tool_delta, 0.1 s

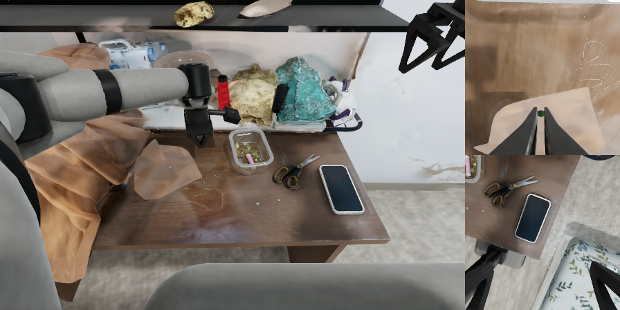R 354 188 416, -15 98 13, 93 9 35, 89. L -87 451 477, -1 100 3, 20 3 -98, 6. Base. Camera 527, 0 72 69, 100 -1 0

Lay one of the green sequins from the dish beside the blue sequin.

R500500500500500500500 L474501502499501500497 B500500499
